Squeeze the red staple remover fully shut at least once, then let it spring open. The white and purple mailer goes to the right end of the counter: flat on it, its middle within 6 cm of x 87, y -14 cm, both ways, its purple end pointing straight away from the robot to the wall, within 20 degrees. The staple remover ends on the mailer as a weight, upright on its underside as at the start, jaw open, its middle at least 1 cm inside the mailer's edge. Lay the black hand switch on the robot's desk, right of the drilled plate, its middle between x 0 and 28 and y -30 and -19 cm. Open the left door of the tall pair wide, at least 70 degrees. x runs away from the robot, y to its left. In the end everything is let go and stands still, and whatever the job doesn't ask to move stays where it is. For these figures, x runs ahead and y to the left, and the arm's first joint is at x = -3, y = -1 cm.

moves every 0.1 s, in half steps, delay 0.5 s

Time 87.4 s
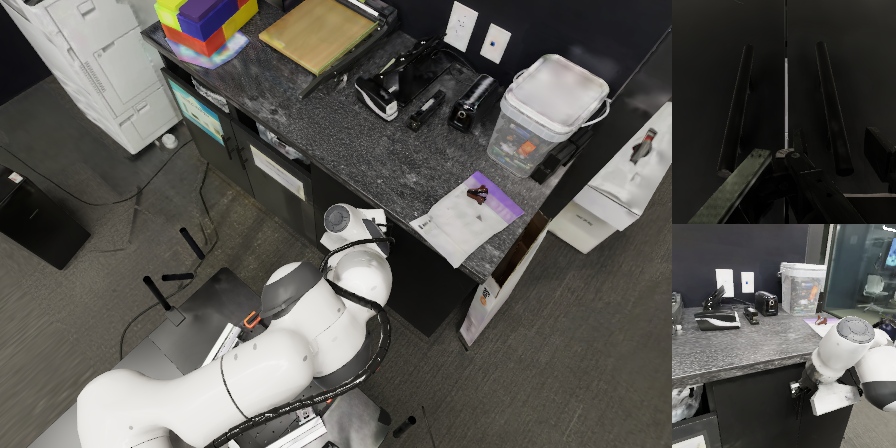C563 R531806397530589534425500566043e496676291

R504502497500498500488
R504502497500498500488
R504502497
R504502497
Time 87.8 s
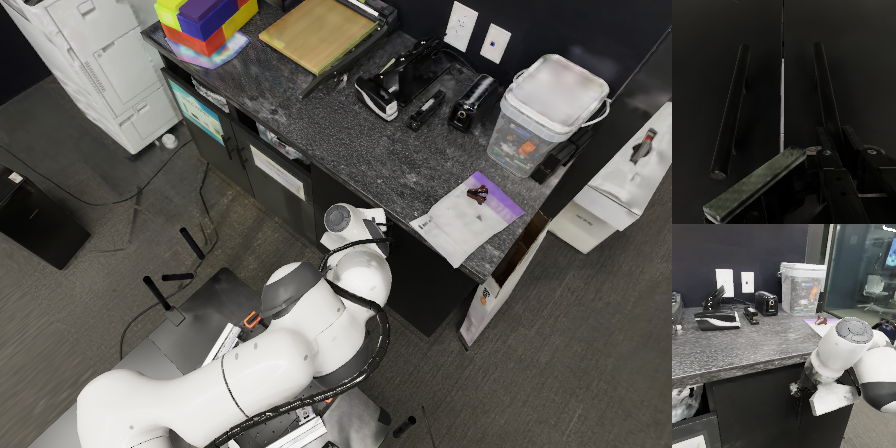C563 R531806398530589534424500565013e496677291

R504502497
R504502497
R504502497
R504502497
R504502497
R504502497
R504502497
R504502497
R504502497
R504502497
R504502497
R504502497
R504502497
R504502497
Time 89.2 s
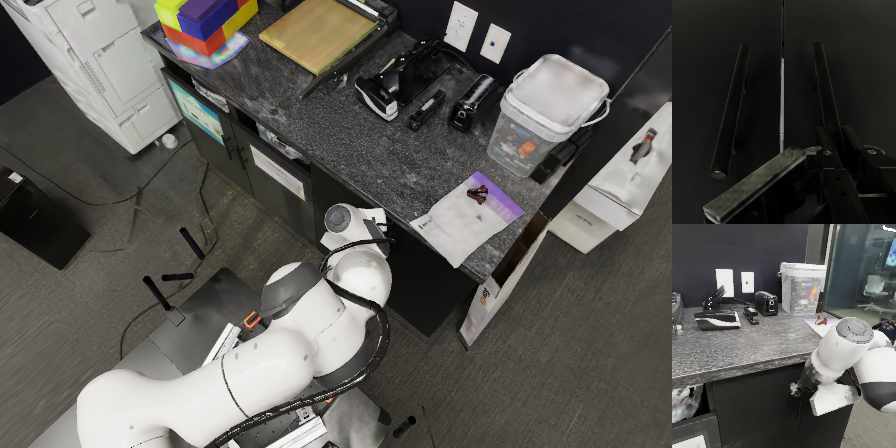C563 R531806398529589535424500564013e496677291

R504502497
R494498487498508500490
R485496478498514502490
R464496461496524503490
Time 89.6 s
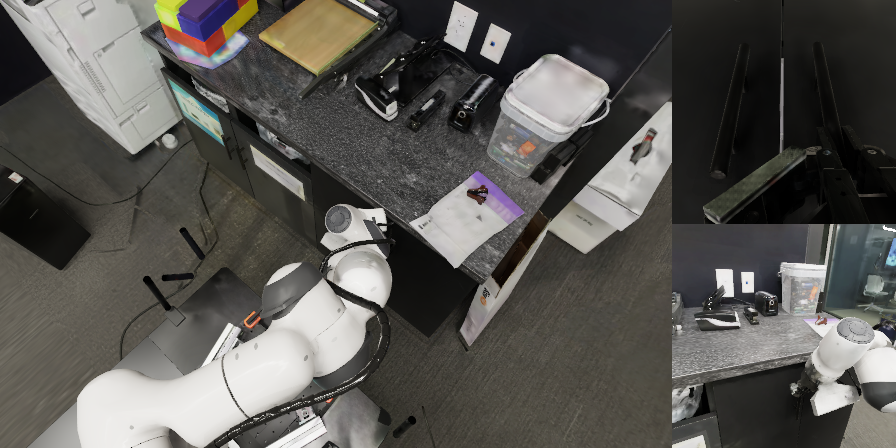C563 R531806398529589535423500564013e496677291

R444496447495534505490
R420496432491542505490
R403496424489548505490
R408496428490542503490
R398496431490542503490
R391496434491542505490
R394496441492538503490
R386496446491540505490
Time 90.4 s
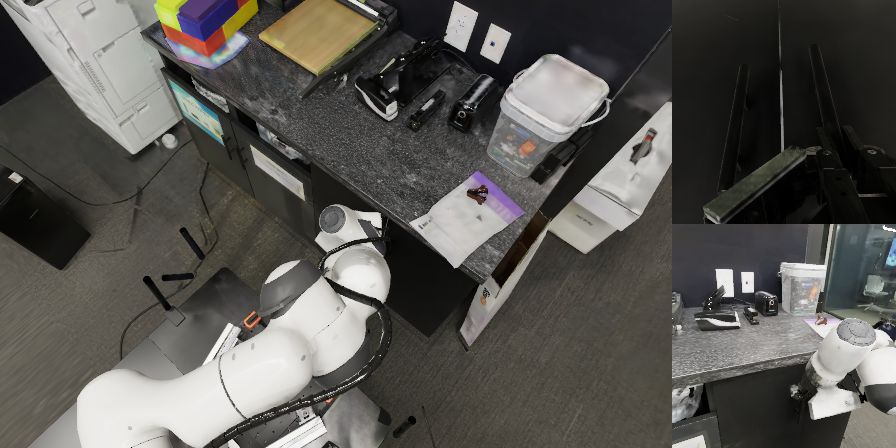C563 R527806395530590531432497573013e496674291

R377496449493542505490
R383496453493540505490
R376494461493540505490
R369494466495542505490
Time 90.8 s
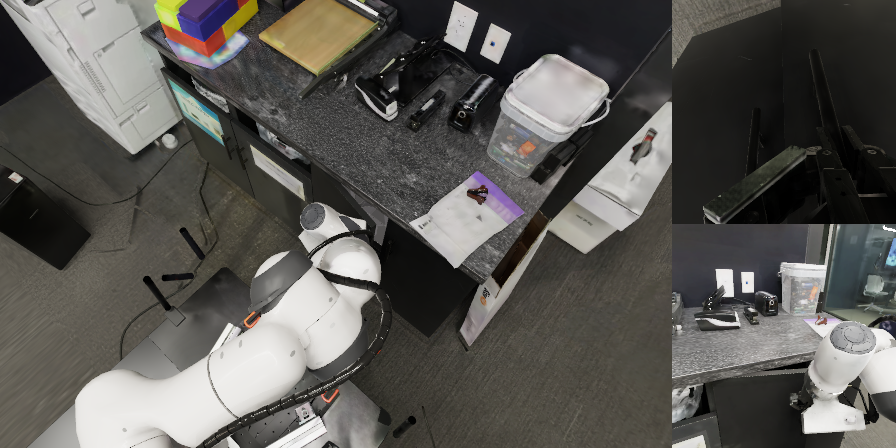C563 R517806388532592523447498585013e494667292

R377494471496538503490
R372494478498538502490
R369494486500538500490
R378494489500534500490
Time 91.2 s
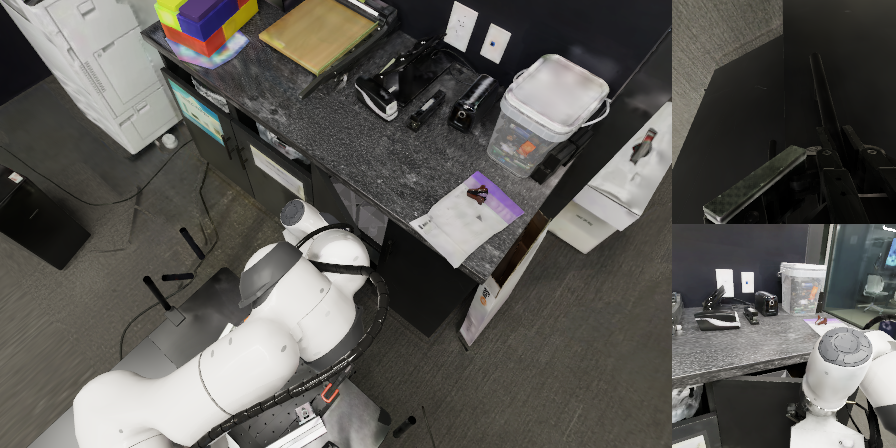C563 R506806383533593514463499593013e491662295

R373494499500534500490
R371494504500536500490
R380494508502532498490
R377494517502534498490
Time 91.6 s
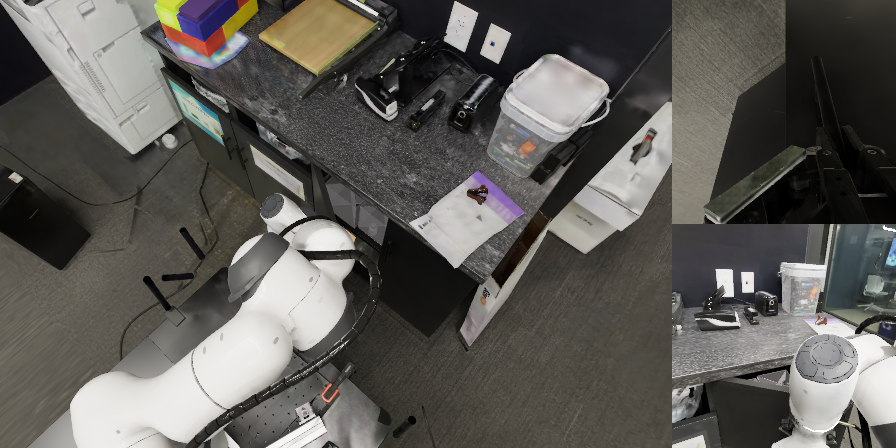C563 R493806380533594506480500598013e487659298

R378494523502534498490
R390494525502532498490
R389494533502534498490
R393494537502534498490
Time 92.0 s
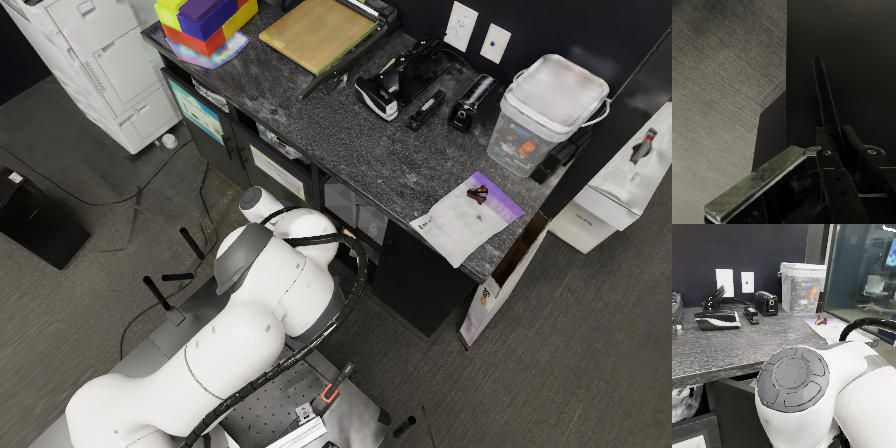C563 R480807379534594500497501600013e482659302

R401494538502530498490
R411494539502526498490
R421494539502522496490
R431494536502520496490
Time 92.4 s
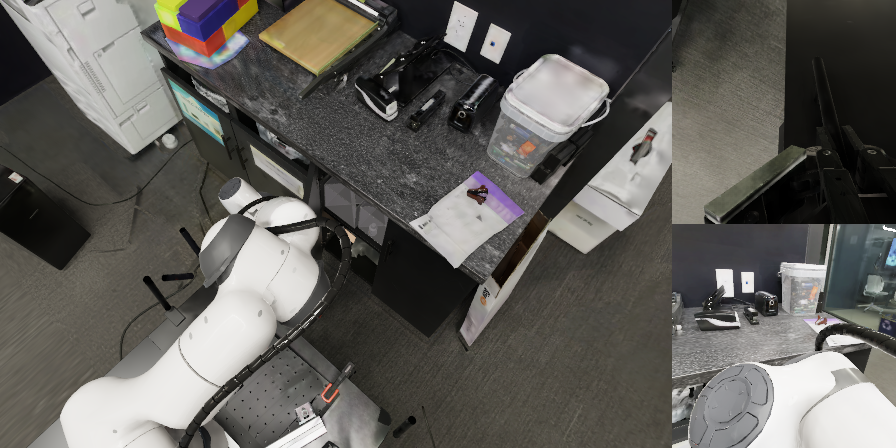C563 R467807381533594494513501599013e476660308

R438494533502518496490
R448494528502514496490
R454494527502512496490e459504521
R459494525502510496490e459502519
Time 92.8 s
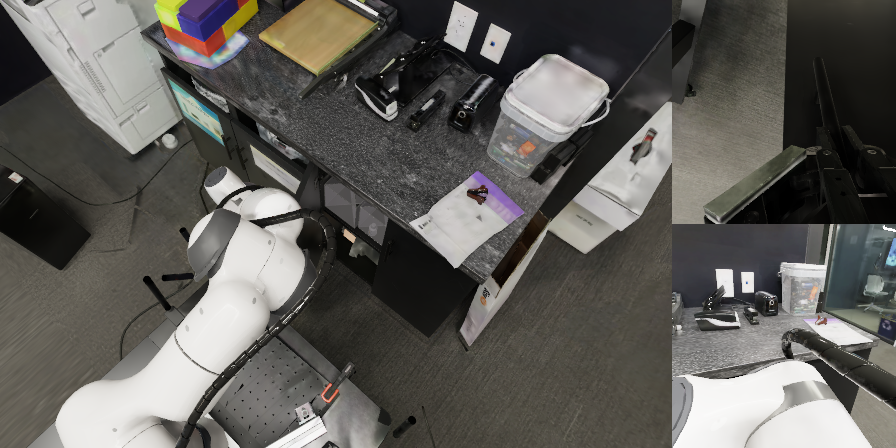C563 R457807385532594489527502596013e471663312

R461494525502510496490
R463494524504510497490
R463494524504510497490
R467494522504508497490
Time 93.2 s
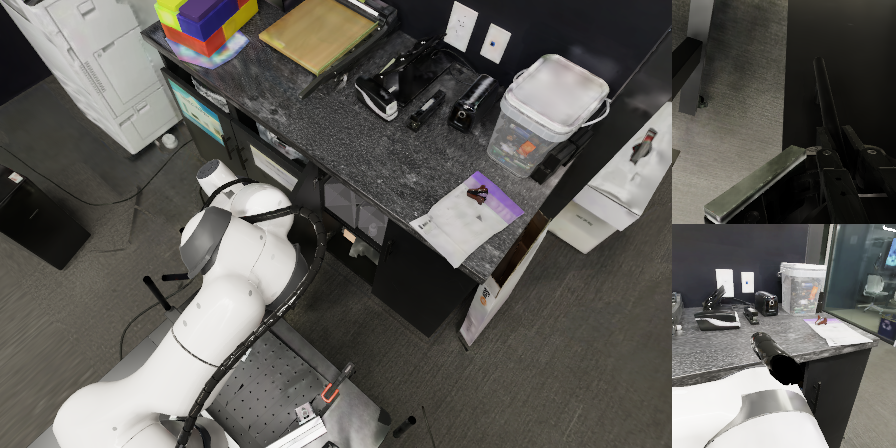C563 R451807388531594487534502594013e467665315

R472494519503506494490e466498514
R476494515503504494490e468496512
R478494513503504494490
R482494512503502494490
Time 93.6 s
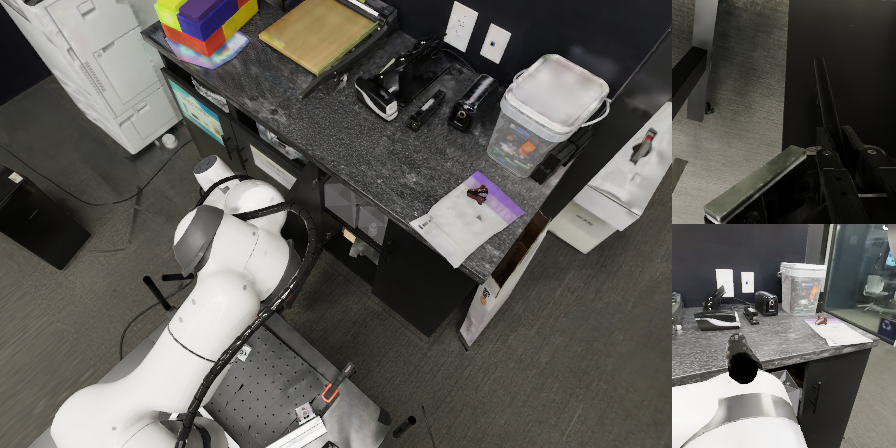C563 R448807390530594485538502592013e464666316

R485494510503502494490
R487494508503502494490
R487494508503500494490
R489494505
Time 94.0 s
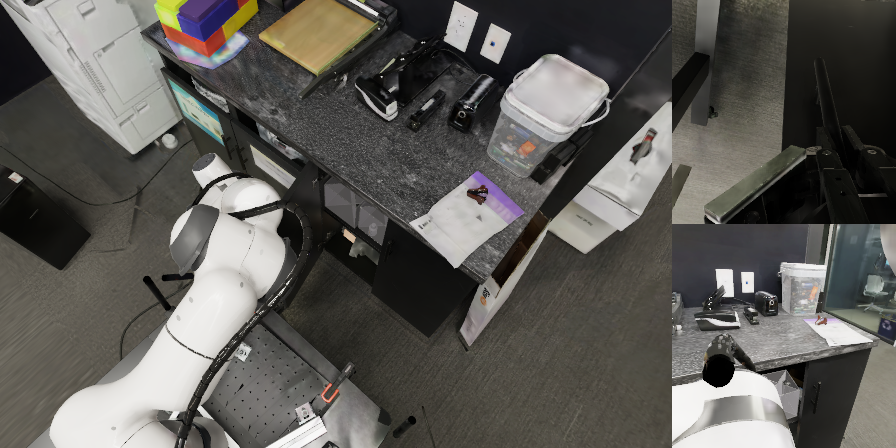C563 R446807391529594484540503592013e462667317

R494494503
R498494500
R502494496
R503494494
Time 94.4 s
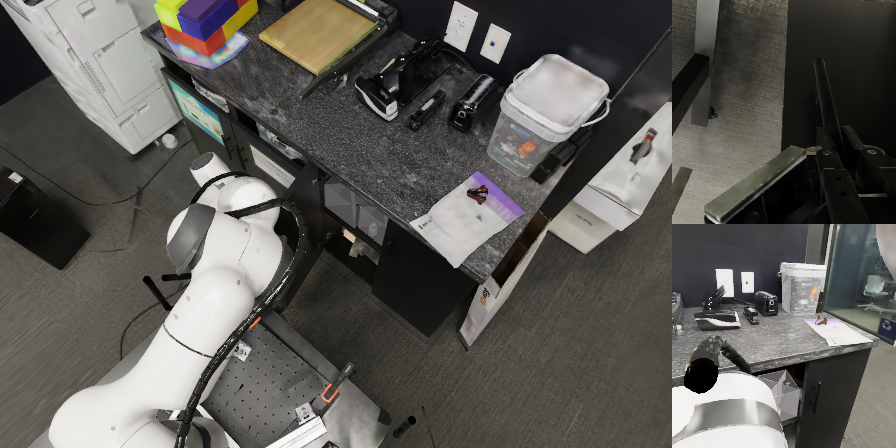C563 R445807392530594485541502591013e461667318

R503494494
R503494494
R503494494
R503494494
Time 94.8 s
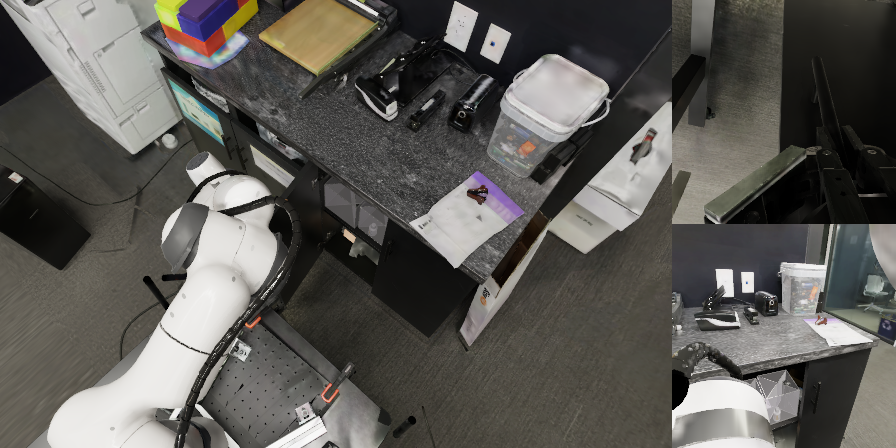C563 R444807393531594486541500591013e459667319

R503494494
R503494494
R503494494500500500528
R503494494500500500528
R502494496500500500527
R500498498502502500518
R500502500502502502510
R498506500
R496506502
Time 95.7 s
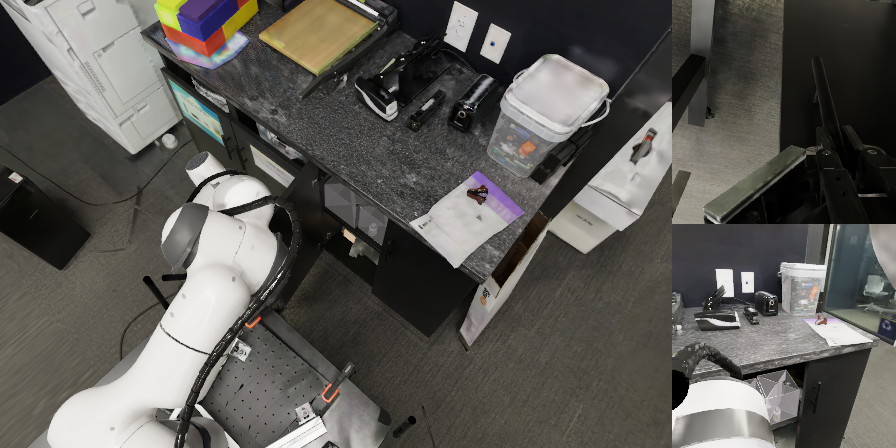C563 R444806393532594486540500591018e459667318

R496506503
R493506505
R493506505
R496506503
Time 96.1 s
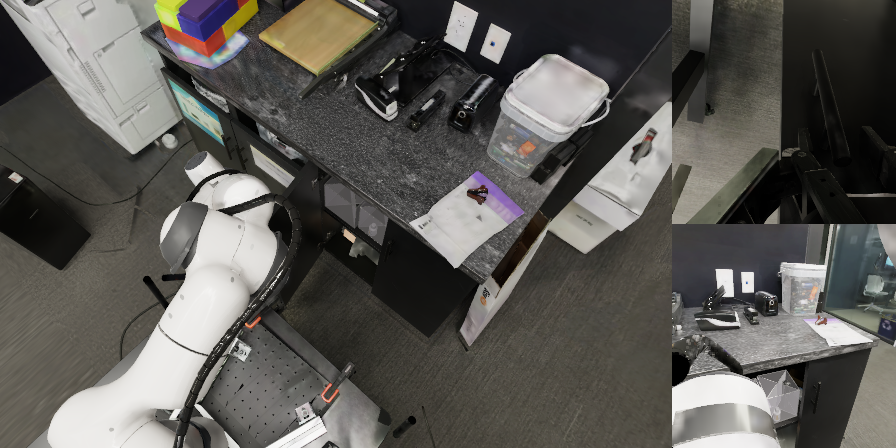C563 R445805392532593486541500591040e459665318

R496508503
R498508504
R478470513500500502508
R461432521500500502508
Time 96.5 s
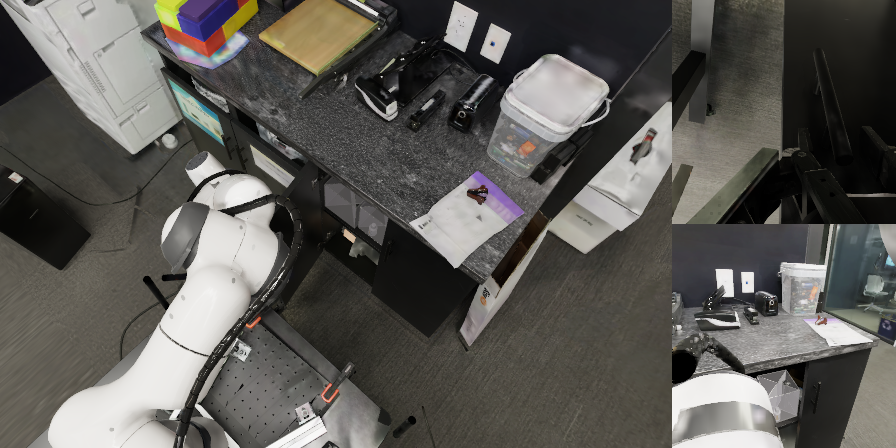C563 R445805392532594485541500591040e460665318

R455392525500494500516
R463362520498488498510e467404486
R481342504495478495518e469378474
R497334490493470493510
